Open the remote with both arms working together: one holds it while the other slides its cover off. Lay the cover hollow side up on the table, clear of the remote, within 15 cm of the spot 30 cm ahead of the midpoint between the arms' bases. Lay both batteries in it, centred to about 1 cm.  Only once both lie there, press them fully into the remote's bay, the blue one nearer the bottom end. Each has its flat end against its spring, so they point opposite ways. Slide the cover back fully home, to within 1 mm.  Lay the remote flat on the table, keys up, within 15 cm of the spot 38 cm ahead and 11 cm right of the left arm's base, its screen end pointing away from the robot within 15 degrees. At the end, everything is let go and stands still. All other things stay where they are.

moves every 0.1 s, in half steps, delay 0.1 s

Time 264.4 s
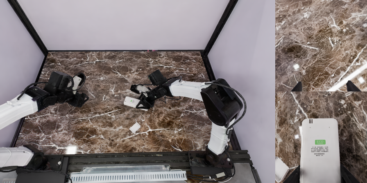C559 R504698350432573494527533591054 L436676351534582546588489454081

R452420503468530553490 L548484507469508449511
R450414506468530555490 L552480506469508445500
R448408506470530555490 L553478508469508445500
R448408504470528555490 L554476506468508443500
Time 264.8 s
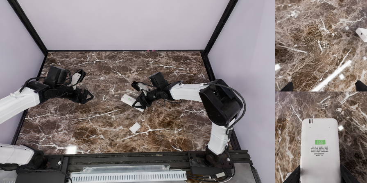C559 R500696350421561496537553576054 L440676353551579534583464457092

R448406504472528554490 L555472508470508443500
R447404502472528556490 L555468511472508442500
R447406498474526556490 L553466512474508440500
R448408496472526554490 L554464514474508440500
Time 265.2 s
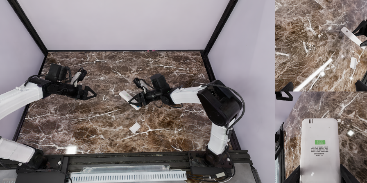C559 R495692351412547502540571558054 L445677354569570521572440464092

R451410500474526554490 L552462514474508440500
R453418501474528552490 L550460515474508440500
R458428504471530549490 L550458517474508440500
R462430503471532549490 L548456517474508440500
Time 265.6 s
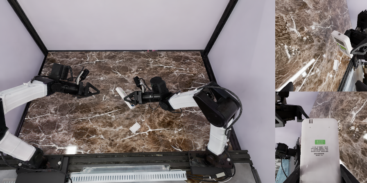C559 R489686350406532509533586539054 L451676356583554512555421474092

R464426505471532549490 L546456515474508440500
R467424507473534550490 L543458512474508440500
R469424506475534548490 L538462509472508442500
R481432506483526540490 L526472499479510455500
